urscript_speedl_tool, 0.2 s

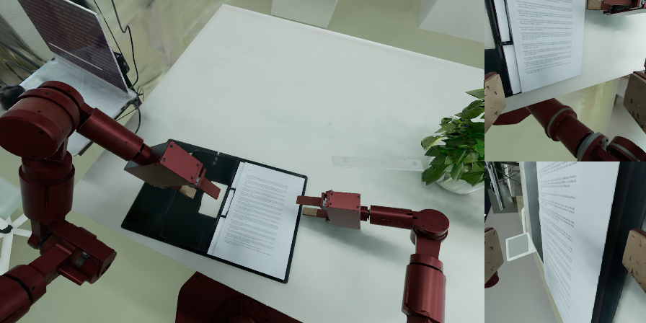R 179 635 194, -87 42 26, 41 91 -11, 74. L -86 468 174, 61 77 -18, 74 -64 -23, 74. Base. Head 0 62. Camera 690, 0 88 47, 100 0 0

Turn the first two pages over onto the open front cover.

speedl(in_tool([-0.007, -0.001, 0.057, 0.00, -0.01, 0.02]), a=5) # right
rq_move(0) # right
speedl(in_tool([0.000, 0.000, 0.000, 0.00, 0.00, 0.00]), a=5) # left
rq_move(0) # left
set_base([0.000, 0.000, 0.00])
set_head([0.00, 0.00])
